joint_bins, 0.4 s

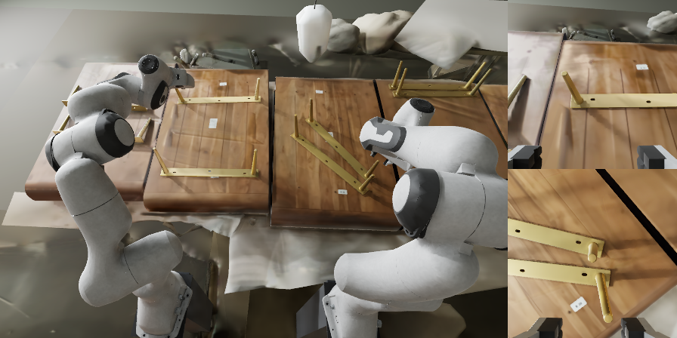R joints -9 -5 -4 -143 4 139 68, 458 -423 225, 4 5 -100, -63 -77 -7, 39. L joints 33 41 -31 -92 36 159 26, 782 399 227, 55 0 -84, 5 -100 4, 64. Camera -182 4 1112, 54 3 -84, 5 -100 0

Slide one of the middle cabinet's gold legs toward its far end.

125 149 126 142 132 136 146 145 135 107 115 114 115 100 134 241
